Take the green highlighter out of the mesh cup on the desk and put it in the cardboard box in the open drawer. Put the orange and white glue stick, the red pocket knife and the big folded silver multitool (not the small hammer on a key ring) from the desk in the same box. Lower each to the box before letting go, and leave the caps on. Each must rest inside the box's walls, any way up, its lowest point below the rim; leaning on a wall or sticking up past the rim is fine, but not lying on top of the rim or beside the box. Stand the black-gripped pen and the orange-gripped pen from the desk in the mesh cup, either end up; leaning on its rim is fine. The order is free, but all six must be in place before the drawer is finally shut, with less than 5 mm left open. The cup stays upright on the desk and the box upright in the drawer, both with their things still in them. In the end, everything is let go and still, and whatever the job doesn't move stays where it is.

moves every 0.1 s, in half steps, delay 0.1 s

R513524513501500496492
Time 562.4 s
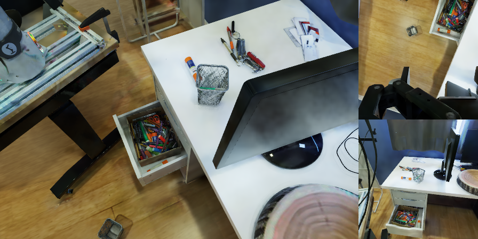C562 R483542330476596488572525565088e386479375

R527548525498500492492
R529552529498500492494
R533566538499502490493
R536570543499504487493
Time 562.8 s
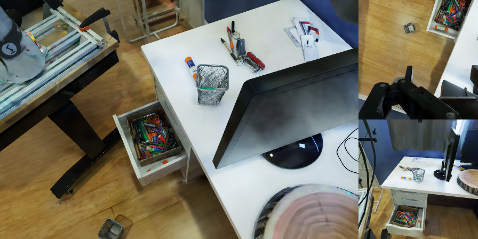C562 R486547332479597487571524566079e386479375

R540578545500504486495
R533564538499504487500
R531566540499504487485
R534568539500504486485
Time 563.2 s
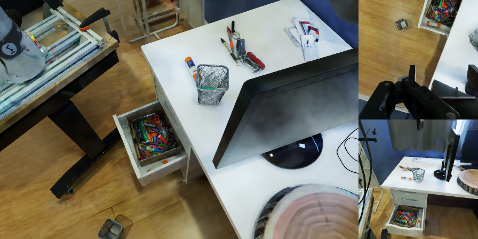C562 R491556337483598487573521565073e387479375

R538576544500504486485
R530564539500502488493
R531566540500502488493
R536566540500502486493
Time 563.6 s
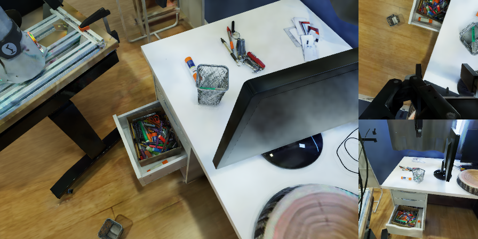C562 R497567343490598486574517565058e388479375

R541574543498504484493
R532562535499504487500
R532564535498502489492
R536566533496502488492
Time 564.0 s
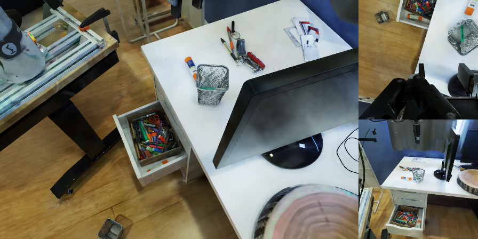C562 R502577349496599487575512565050e390479374

R539574535495502485494
R532562528496500488500
R532566528495500490493
R536568526495500490493
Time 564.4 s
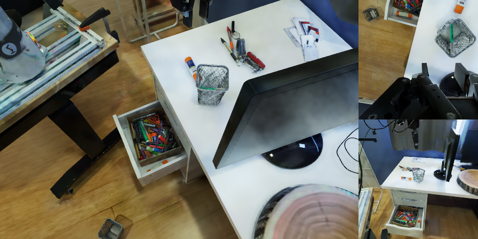C562 R508587354501599486576508565041e394480373

R541576529494500487494
R533566526495500490500
R532572524497500491492
R533574522497502491493
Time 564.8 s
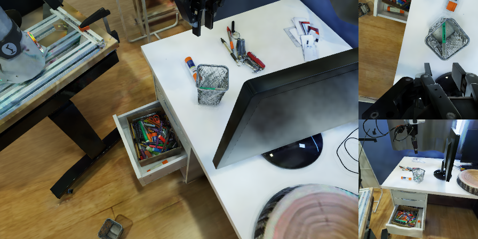C562 R513597358506599485576505565035e400482370

R538582522496500488493
R531570518497500491500
R529576514498500492493
R527574506500502493492
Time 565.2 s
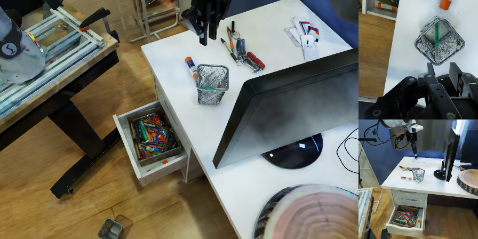C562 R517606361510598484576503565028e406484366

R528572501498502492494
R526568500499500494500
R523552501
R522540500
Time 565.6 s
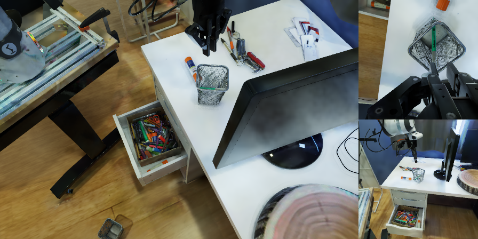C562 R519618363512598484576501565020e414488362

R521530497
R520526494
R519522493
R518522495
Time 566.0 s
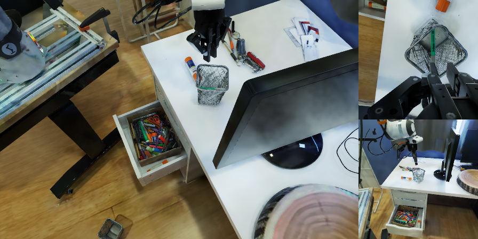C562 R520623363512598484576501565020e418491360

R518520495
R516520494496502495500
R516518494496502495500
R515512495
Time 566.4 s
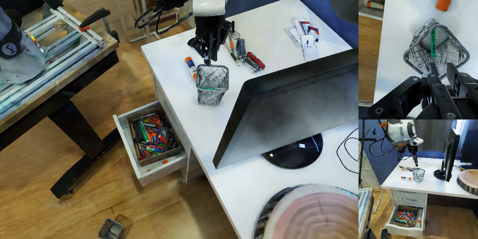C562 R521626362512598484576501565020e420492359

R514506497
R514502497
R512498496
R509500497
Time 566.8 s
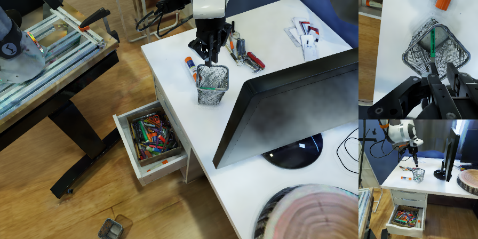C562 R522628362513598483576501565020e421493359

R506500499
hold
hold
hold
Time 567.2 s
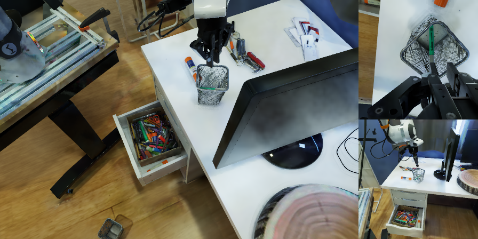C562 R523628362514597482576500565020e421493359

hold
R503524495500502500500
R509548489500504500500
R514574485502506501500
R517590485502506501500
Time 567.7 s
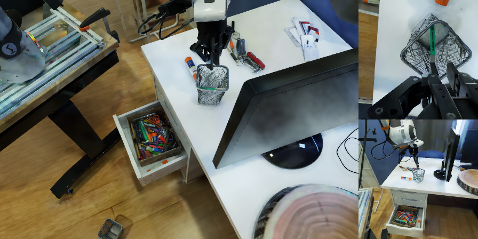C562 R523631361514597482577501564020e423495359

R519592486
R519584489
R517562492
R516548494
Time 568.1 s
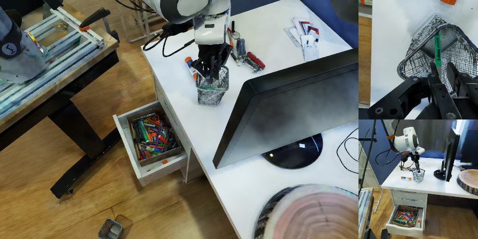C562 R524644358513597482578501562020e431502356

R513536494
R512530496
R509526497
R507518497
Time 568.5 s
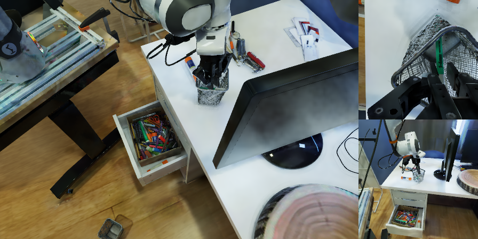C562 R526650357513597482578501562020e435506356

R507516497
R504516498
R504512498
R501512498
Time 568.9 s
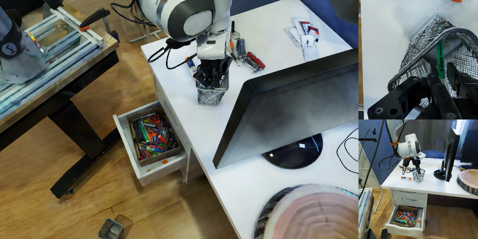C562 R526652357513597482578501562020e436508355

R501512498
R501508498
R501506498
hold
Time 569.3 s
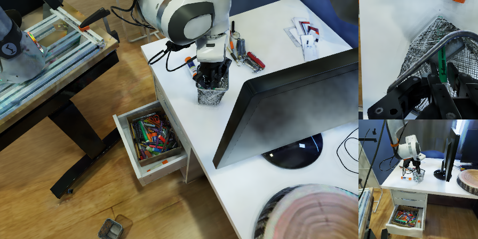C562 R526655357513597482578501562020e437509355

R500502500
R500500500501502498480
R500500500501502498480
R500500500500502500483
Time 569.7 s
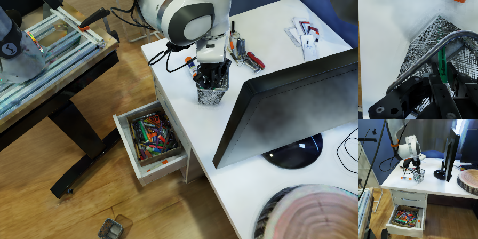C562 R526655357514597482578500562014e437510355

R500500500500500500490
R500500500500500500490
R500500500500500500490
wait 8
R493484500
R487466501
R486440503
R484416502
R480388501
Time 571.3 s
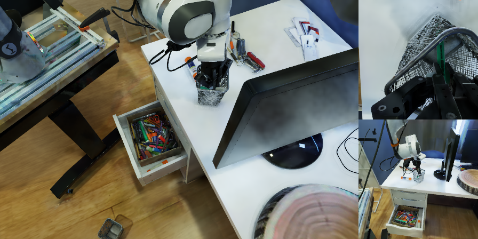C562 R527653357515597482579499562010e436508355

R472370499
R469358496500500507490
R464352496500498507490
R434374495502498511490
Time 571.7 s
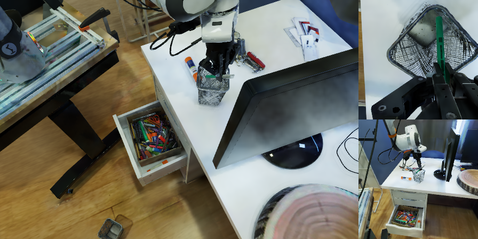C562 R530636357517597482579497561010e429501357

R404398497504500512490
R379450495506502513490
R367490495506502513490
R365518495507502514490
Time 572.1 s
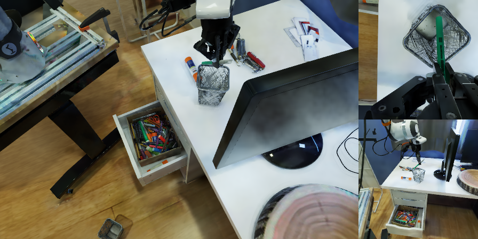C562 R523623357514598484580498559010e419492359

R390520500508500510490
R395512500508500505490
R393500499508502505490
R383494500508502505490
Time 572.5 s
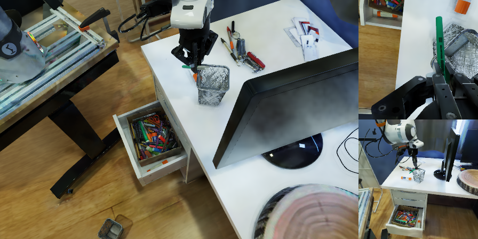C562 R509628356509599486582500557010e414489360

R398488498507502504490
R395480496507500504490
R391476496507502504490
R382474494507502504490
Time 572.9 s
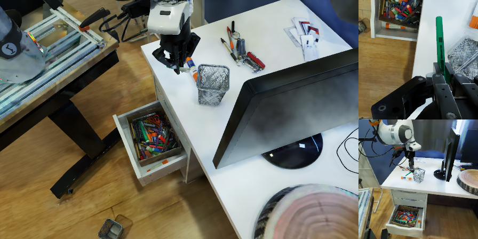C562 R497629356507599491583500555010e407485362

R399474494
R395474493502500504490
R392476494502502504490
R383478493504502505490
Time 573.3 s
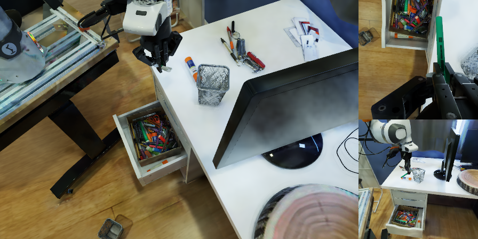C562 R485627356504600495585499553010e399482368

R398480491
R401500490504502505490
R402520493506502506490
R399540494510504507490
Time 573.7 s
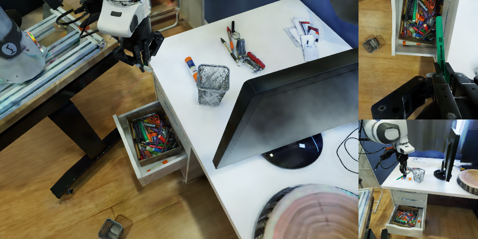C562 R473627355502600497586500551010e391479374

R421534496508502505490
R439548498508502503490
R456564502508502503490
R461584505511504505490
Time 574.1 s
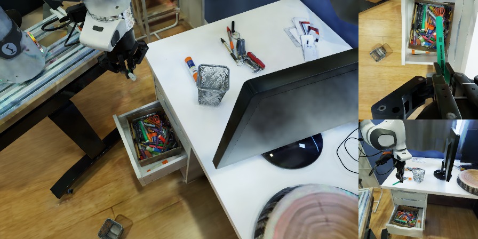C562 R463632354499600500588501548010e391480373

R467578503511504505490
R477586499511504505490
R485592497510504507490
R489602498510506507490
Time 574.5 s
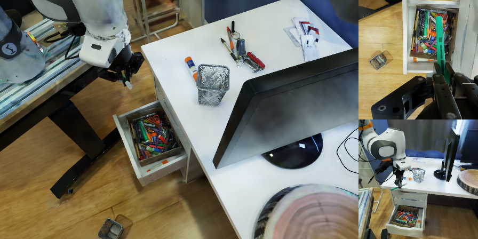C562 R459643355498600504588500547010e400482365

R494586501508506505490
R501590506509506504490
R505594508509504504490
R505600508509504504490
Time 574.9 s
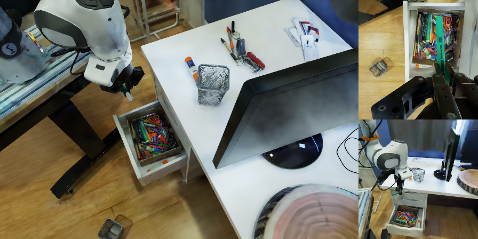C562 R457655354496600508590500544010e413489355

R503586507508504505490
R501590506508504505490
R504594505508504505490
R505600503509504504490
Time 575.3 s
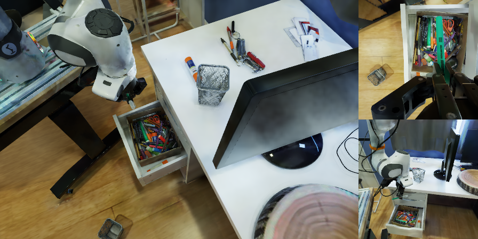C562 R457668355494599512591500542010e424499348

R503584502508504503490
R502590504508504503490
R502592504508502503490
R503600502509502504490
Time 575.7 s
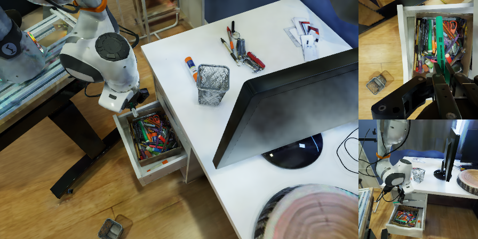C562 R457680355493599515592501539010e433511342

R503584502508502503490
R503588502509502501490
R503592502509500501490
R503600502509500501490
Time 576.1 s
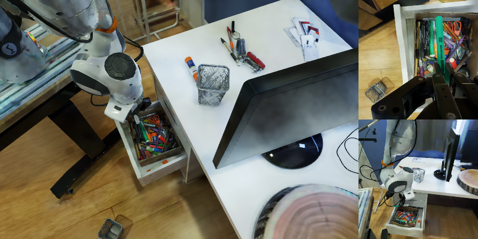C562 R457692355491598518593502537010e439523338

R504584501510500499490
R506588502508500498490
R508590503508500498490
R509596504508500498490
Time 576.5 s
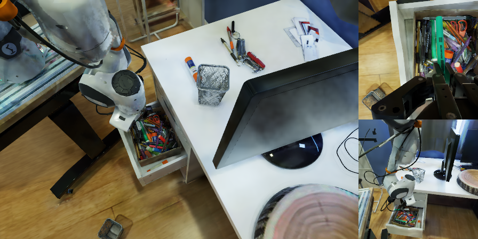C562 R457705355490597521593502536010e443535334

R511582505508500498490
R513586506507500497490
R514590507507498497490
R516596508505498496490
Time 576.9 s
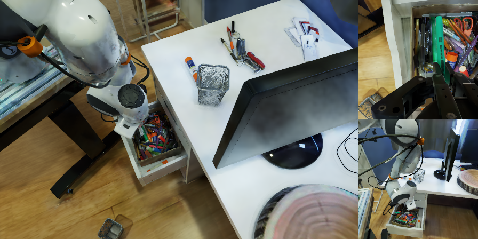C562 R458717355490597522594502535010e445548332

R514582507
R514586507
R516584508
R516582508
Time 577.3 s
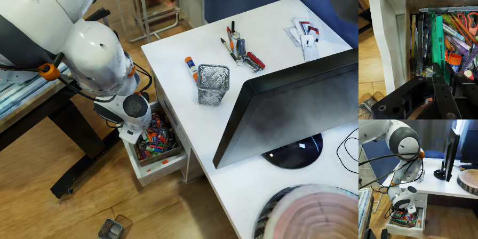C562 R459727356490597523594502534010e446558331

R515574510
R513560509
R512550508
R510540507
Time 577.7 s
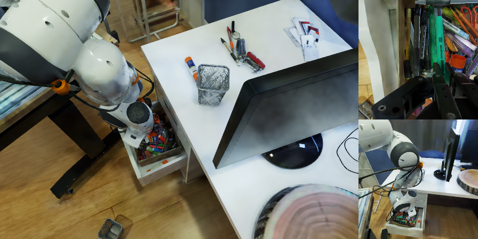C562 R460739357491597523594500534010e445570332

R508534505
R506528506
R505524508
R503522507
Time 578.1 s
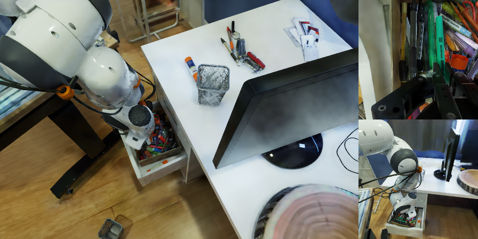C562 R462744356492597523594500534010e445575333

R502520508
R502520508503496502490
R502514508505496503490
R499508509504496505490
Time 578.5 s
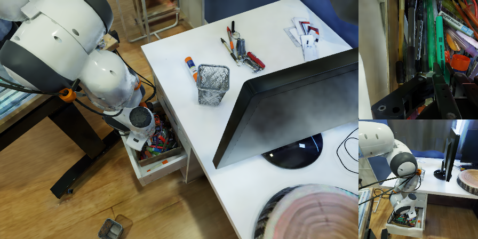C562 R462747357493597523594499534010e444578333

R499502509504496505518
R499500509505496503518
R497498508505496503518
R497498508505498503509
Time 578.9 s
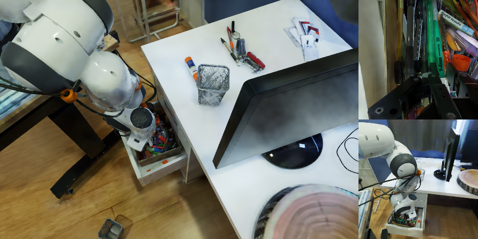C562 R462747357492597523594500534024e444579334

R499498509
R500498507
R501496506
R502496504
